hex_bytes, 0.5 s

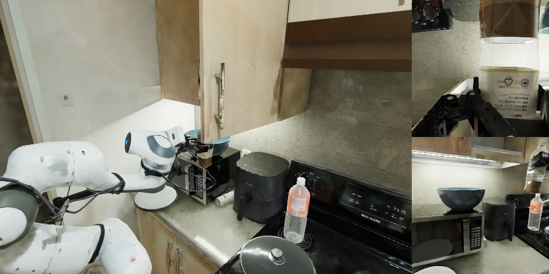R 1 353 905, 75 25 61, -61 -8 79, 57. Camera 858, 0 33 94, 100 0 0

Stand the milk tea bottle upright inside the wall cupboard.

2A39508B27878F275ECE9
